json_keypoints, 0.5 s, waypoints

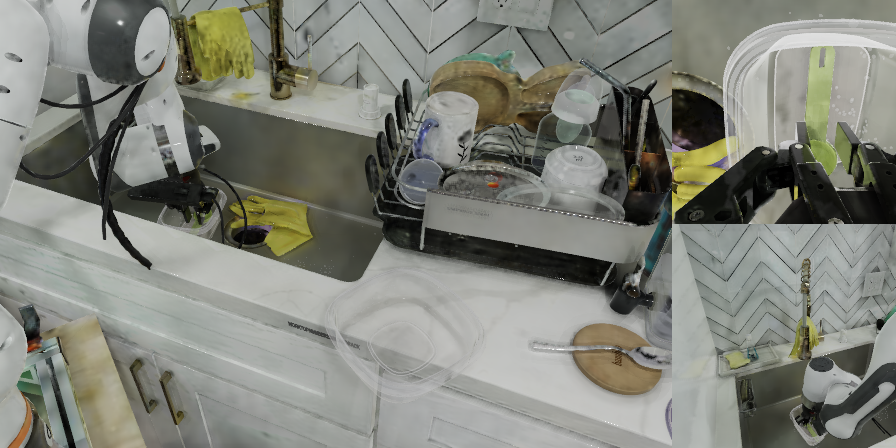R 388 486 -200, 10 12 -99, -75 67 0, 26. Camera 166 -468 562, 40 65 -64, 85 -52 0
{"arm": {"points": [375.6, 472.1, -81.9, 405.4, 470.5, -200.4, 370.9, 501.4, -200.4]}}

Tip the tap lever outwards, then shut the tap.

{"arm": {"points": [361.1, 433.2, 32.3, 393.9, 434.8, -85.4, 359.2, 466.3, -85.3]}}
